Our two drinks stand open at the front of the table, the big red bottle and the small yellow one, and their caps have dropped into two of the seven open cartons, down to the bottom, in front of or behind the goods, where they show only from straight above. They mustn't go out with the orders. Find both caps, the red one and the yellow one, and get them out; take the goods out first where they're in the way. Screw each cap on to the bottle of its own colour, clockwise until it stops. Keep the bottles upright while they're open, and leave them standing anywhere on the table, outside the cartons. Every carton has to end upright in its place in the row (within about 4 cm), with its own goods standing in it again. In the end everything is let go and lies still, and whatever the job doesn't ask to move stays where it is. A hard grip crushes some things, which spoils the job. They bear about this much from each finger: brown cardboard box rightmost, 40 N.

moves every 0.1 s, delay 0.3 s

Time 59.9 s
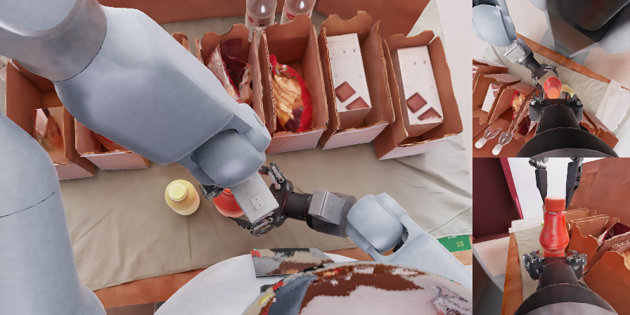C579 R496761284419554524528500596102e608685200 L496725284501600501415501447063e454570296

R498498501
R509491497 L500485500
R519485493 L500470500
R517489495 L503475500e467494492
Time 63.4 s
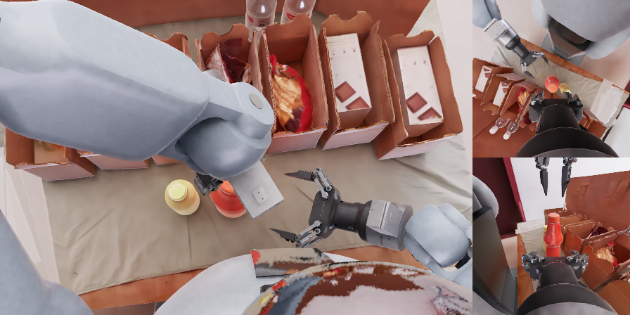C579 R515745278419553524528501596103e625668193 L496707284501600501415501447063e435564288

done
